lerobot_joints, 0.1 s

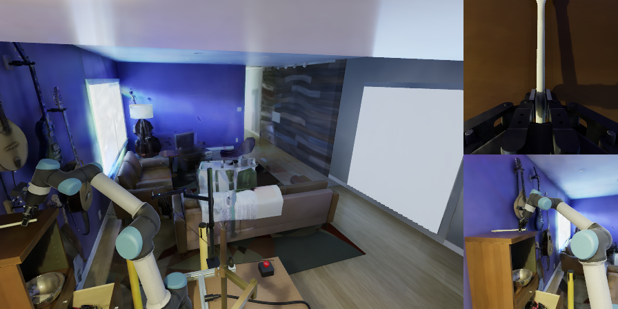R joints -211 -78 44 -80 -74 -32, 620 -129 636, 48 4 -88, 9 -100 0, 11. Camera -14 990 1245, -27 -91 -31, -96 29 0
{"j1.pos": -210.6, "j2.pos": -78.0, "j3.pos": 44.1, "j4.pos": -79.8, "j5.pos": -73.7, "j6.pos": -32.2, "grip.pos": 13}

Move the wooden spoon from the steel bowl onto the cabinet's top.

{"j1.pos": -210.6, "j2.pos": -78.2, "j3.pos": 44.7, "j4.pos": -80.2, "j5.pos": -73.7, "j6.pos": -32.2, "grip.pos": 1}
